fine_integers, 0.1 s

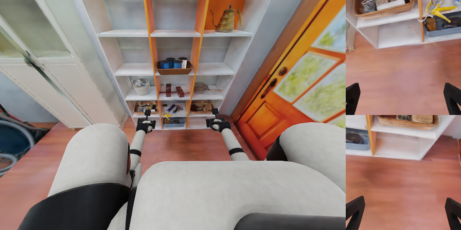R 589 -281 -523, 73 -14 -66, -1 -98 20, 89. L 585 272 -531, 74 12 -66, -3 -98 -20, 89. Base. Camera 62 62 98, 70 0 -72, 0 -100 0
58934,-28053,-52278,27011,1121,11817,8902,58537,27192,-53085,-27098,1593,-11886,8934,0,0,0

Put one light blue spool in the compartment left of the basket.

58934,-28054,-50889,27010,1122,11819,8878,58538,27199,-51694,-27100,1592,-11883,8933,0,0,0
